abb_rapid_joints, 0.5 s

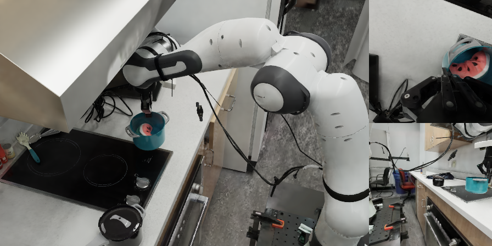R joints -11 25 -10 -93 2 117 -39, 629 -232 318, -3 -4 -100, -32 95 -3, 3. Camera 195 696 1176, 24 -71 -66, -95 -31 0
MoveAbsJ [-10.5,24.6,-10.4,-93.2,1.9,117.3,-39.5], vmax, fine, tool0;
g_MoveTo 3.4;

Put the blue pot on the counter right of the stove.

MoveAbsJ [-21.6,29.2,-11.6,-88.9,6.6,117.8,-54.5], vmax, fine, tool0;
g_MoveTo 0.0;
